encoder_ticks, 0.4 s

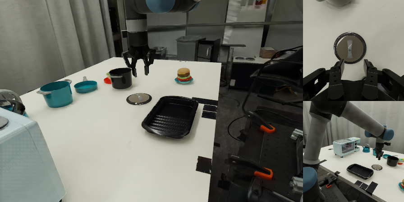R joints -194 -69 96 -117 -90 18, 616 -16 126, -1 0 -100, -53 -85 0, 40. Camera 182 490 336, 54 -71 -46, -81 -59 -4
-159,1263,3137,722,1023,2250,40

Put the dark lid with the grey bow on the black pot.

-156,1320,3159,645,1024,2246,40
